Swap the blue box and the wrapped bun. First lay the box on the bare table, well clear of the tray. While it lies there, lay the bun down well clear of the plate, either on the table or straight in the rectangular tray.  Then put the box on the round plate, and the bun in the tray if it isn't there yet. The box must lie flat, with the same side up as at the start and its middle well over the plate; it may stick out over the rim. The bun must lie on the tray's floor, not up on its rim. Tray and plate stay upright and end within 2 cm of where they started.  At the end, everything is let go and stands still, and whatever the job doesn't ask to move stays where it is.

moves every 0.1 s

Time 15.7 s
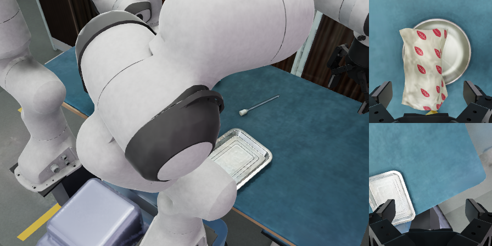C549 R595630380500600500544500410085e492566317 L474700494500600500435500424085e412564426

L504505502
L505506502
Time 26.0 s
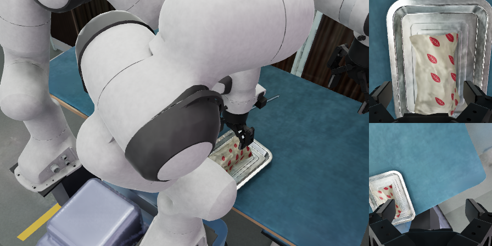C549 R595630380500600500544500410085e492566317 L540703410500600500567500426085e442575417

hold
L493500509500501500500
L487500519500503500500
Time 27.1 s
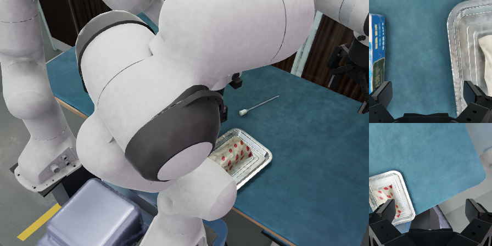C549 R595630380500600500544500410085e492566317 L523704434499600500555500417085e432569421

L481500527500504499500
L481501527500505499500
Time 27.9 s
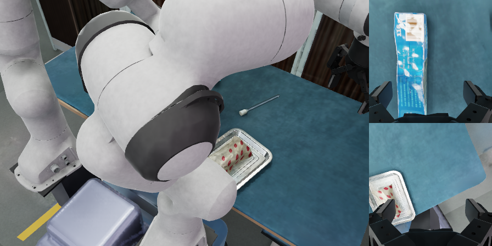C549 R595630380500600500544500410085e492566317 L512704451499600500547500412085e426567423

L493500508
L494500506
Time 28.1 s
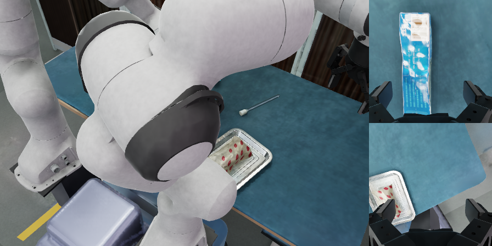C549 R595630380500600500544500410085e492566317 L511705452500600500546500411085e426567423

L496499504500501500500
L496499505
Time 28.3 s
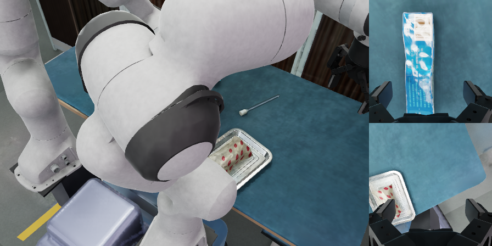C549 R595630380500600500544500410085e492566317 L510705453500600500546500411085e426567423

L495499505500501500500
L494499506
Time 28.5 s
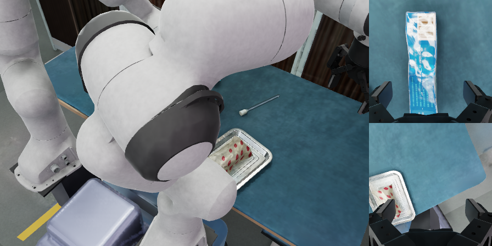C549 R595630380500600500544500410085e492566317 L510705454500600500545500411085e425567423

L496499504
L497500501
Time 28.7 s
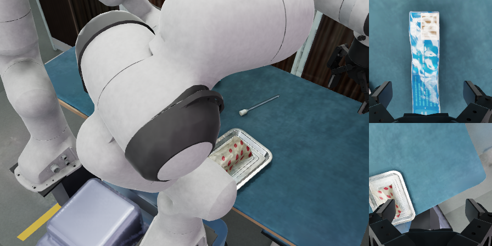C549 R595630380500600500544500410085e492566317 L509705455500600500545500411085e425567423

hold
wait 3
L498510501
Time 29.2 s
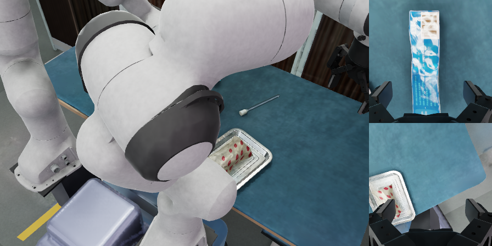C549 R595630380500600500544500410085e492566317 L509705455500600500545500411085e425567424

L497521501
L498530501
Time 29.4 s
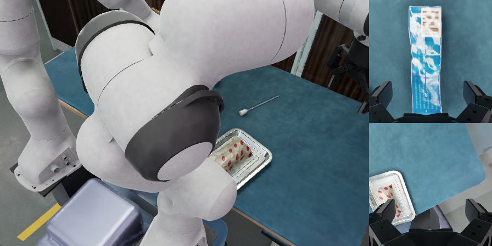C549 R595630380500600500544500410085e492566317 L508710455500600499545499411085e428568425

L500528502
L501518502
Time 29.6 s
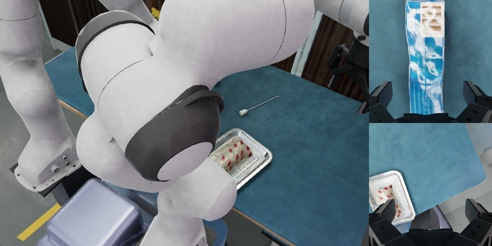C549 R595630380500600500544500410085e492566317 L507715455500600499545499411085e431570428

L501513501
L501512500
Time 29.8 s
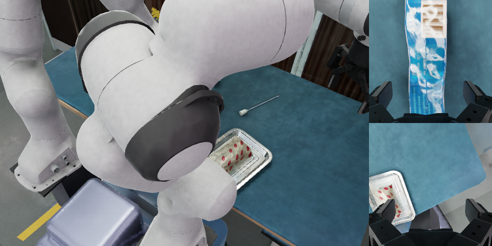C549 R595630380500600500544500410085e492566317 L507718455500600500545499411085e433571429

L501513500
L502511501
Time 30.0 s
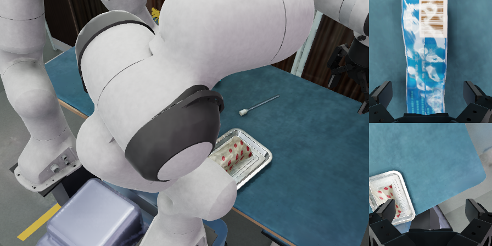C549 R595630380500600500544500410085e492566317 L507720455500600500545499411085e435572429

L502508501
L501504500
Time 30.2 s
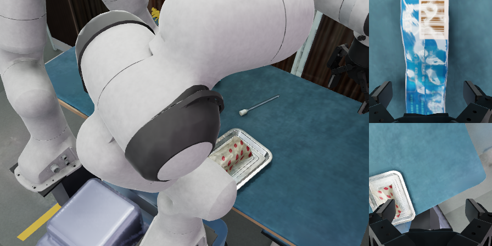C549 R595630380500600500544500410085e492566317 L508721455500600500545499411085e436573430

L501505501
L501507501
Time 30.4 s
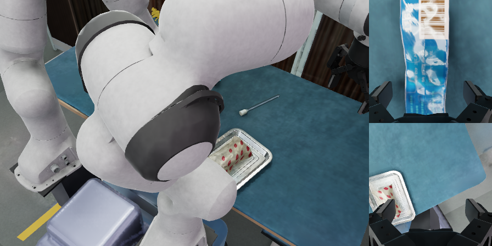C549 R595630380500600500544500410085e492566317 L507722455500600500545499411085e436573430

L501509501
L501506500500500501460
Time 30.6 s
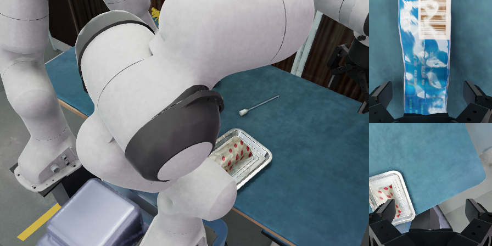C549 R595630380500600500544500410085e492566317 L507724455500600499545499411083e437574431

L501502500500500501460
L501500500501500500460
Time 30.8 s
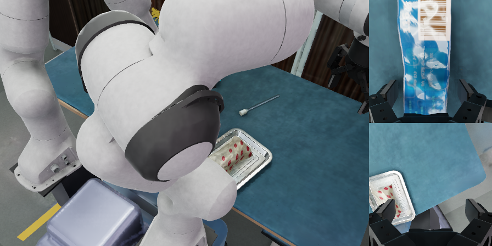C549 R595630380500600500544500410085e492566317 L508724455500600499545500411066e438574431

L501500500501500500460
L500501500500500500460
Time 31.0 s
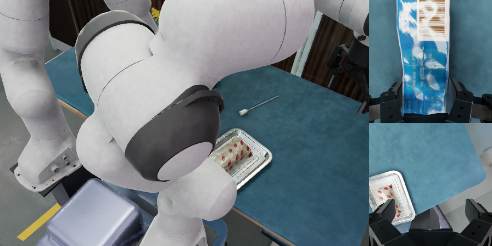C549 R595630380500600500544500410085e492566317 L508724455500600500545500411047e438574431

L500500501500500500460
L500500500500500500460
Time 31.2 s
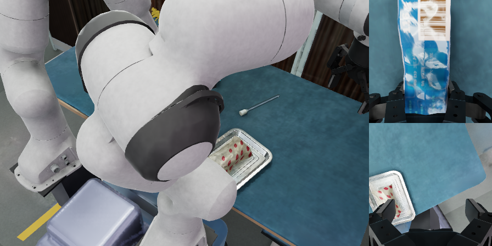C549 R595630380500600500544500410085e492566317 L508724455500600500545500411038e438574431

L500501500500500500462
L500501500500500500462
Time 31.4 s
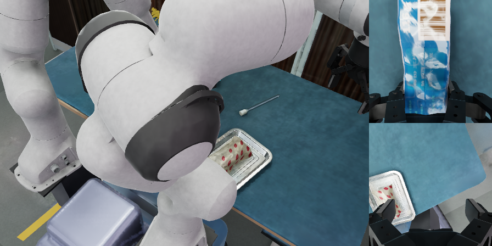C549 R595630380500600500544500410085e492566317 L508724455500600500545500411038e438574431

L500492500500500500462
L500483500
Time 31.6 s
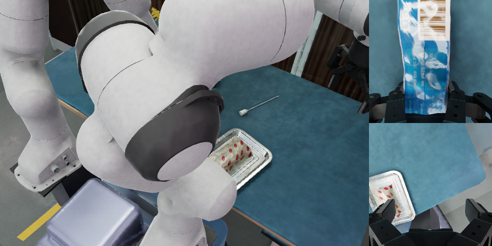C549 R595630380500600500544500410085e492566317 L508723456500600500545500411038e437573430

L496470504
L492463506
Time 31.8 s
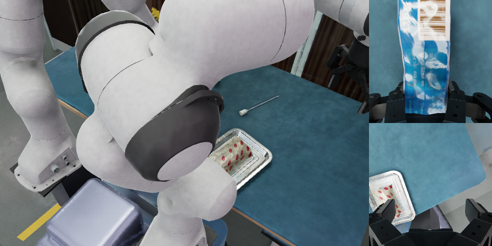C549 R595630380500600500544500410085e492566317 L507716457500600500545500411038e432571428

L489470508
L490479507
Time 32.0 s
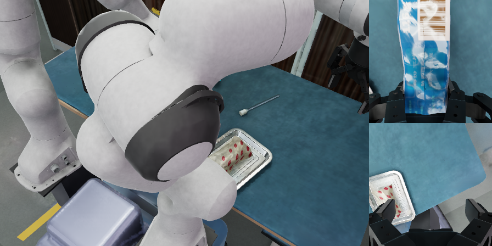C549 R595630380500600500544500410085e492566317 L505710459500600500545500411038e427568426

L494491503
L498496500
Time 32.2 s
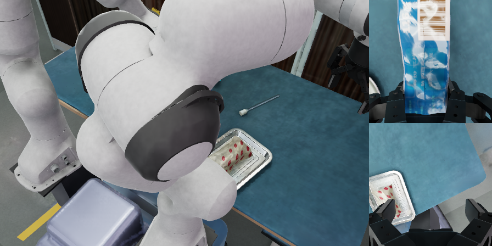C549 R595630380500600500544500410085e492566317 L504709460500600500545500411038e426568425

L500499498
L500499498
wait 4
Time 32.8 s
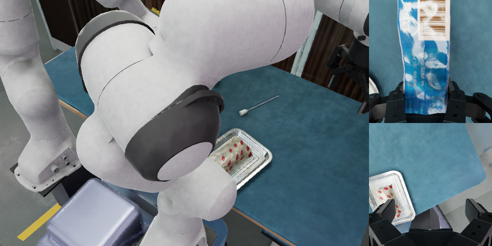C549 R595630380500600500544500410085e492566317 L504709459500600500545500411038e426567425

hold
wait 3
L492500508
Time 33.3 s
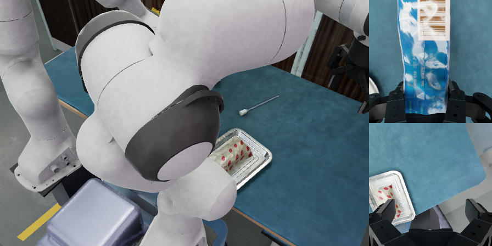C549 R595630380500600500544500410085e492566317 L504709459500600500545500411038e425567425

L484500517
L477500524
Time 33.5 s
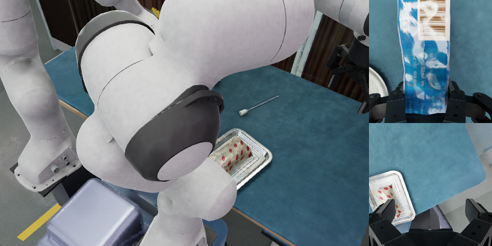C549 R595630380500600500544500410085e492566317 L500709463500600500545500411038e424567426

L476500524
L478500521
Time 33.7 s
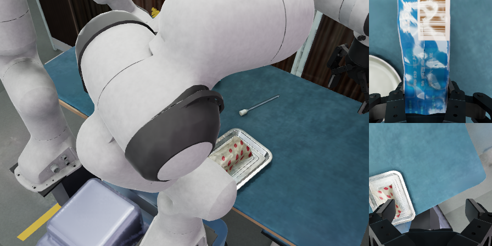C549 R595630380500600500544500410085e492566317 L495709468500600500545500411038e422566426

L478500523
L477500524
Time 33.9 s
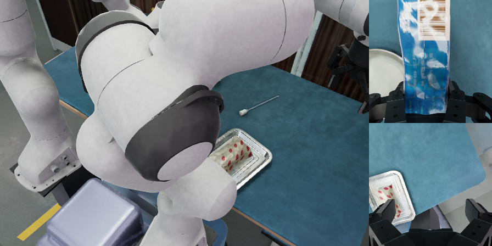C549 R595630380500600500544500410085e492566317 L490709473500600500545500411038e420566426

L477500523
L477500522
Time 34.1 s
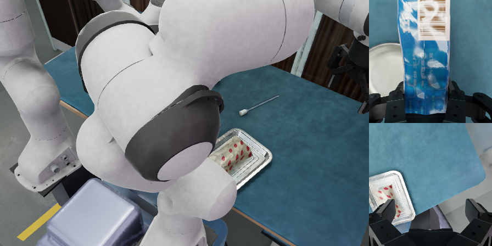C549 R595630380500600500544500410085e492566317 L485709478500600500545500411038e419566427

L478501523
L479506521
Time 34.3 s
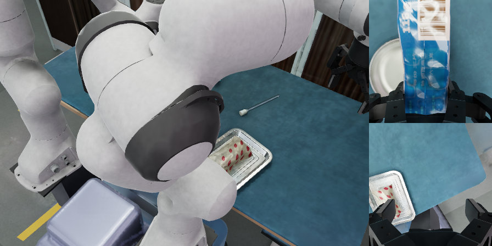C549 R595630380500600500544500410085e492566317 L480709482500600500545500411038e417566428

L483509518
L489510512
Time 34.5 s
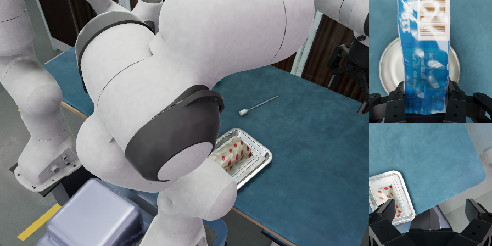C549 R595630380500600500544500410085e492566317 L476711485500600500545500411038e418566429

L495512508
L498512505
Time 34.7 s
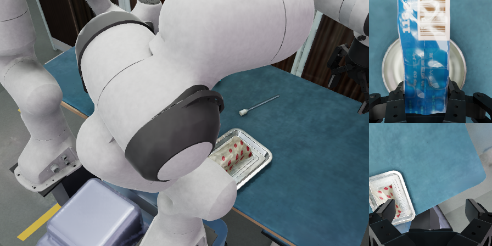C549 R595630380500600500544500410085e492566317 L475713486500600500545500411038e419567431

L499513504
L498510504
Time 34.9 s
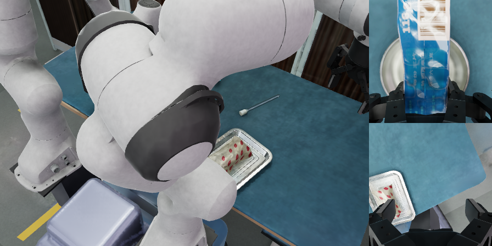C549 R595630380500600500544500410085e492566317 L475715487500600500545500411038e420568433

L498508504
L499505503
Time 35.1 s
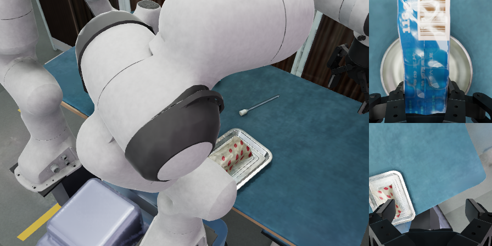C549 R595630380500600500544500410085e492566317 L475717487500600500545500411037e421568433

L500506502
L501507502
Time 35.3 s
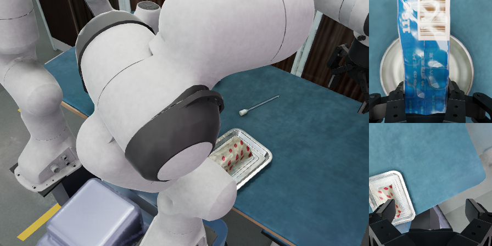C549 R595630380500600500544500410085e492566317 L475717487500600500545500411037e422568434

L501509502
L501507502
